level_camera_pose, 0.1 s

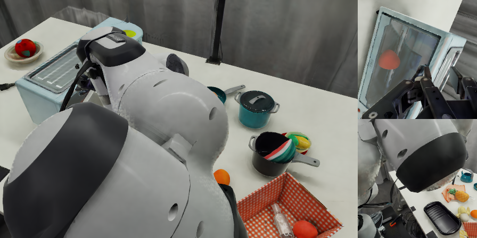R -258 562 665, -74 52 43, -60 -79 -7, 32. Camera 790, 0 71 70, 100 0 0
R435641416426552543440421493032

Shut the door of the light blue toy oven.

R438635410428557539437423496072
